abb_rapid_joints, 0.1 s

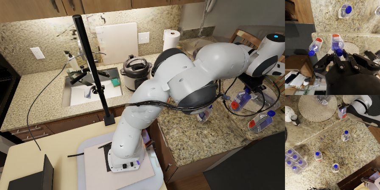R joints -31 20 39 -96 -17 127 14, 709 35 222, 26 -1 -97, 0 100 -1, 31. Camera -39 -301 827, 20 62 -76, 95 -31 0
MoveAbsJ [-31.2,20.0,39.3,-96.2,-17.3,126.9,14.2], vmax, fine, tool0;
g_MoveTo 31.2;

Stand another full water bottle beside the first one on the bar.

MoveAbsJ [-30.1,29.9,36.8,-86.3,-20.5,125.5,11.2], vmax, fine, tool0;
g_MoveTo 0.0;
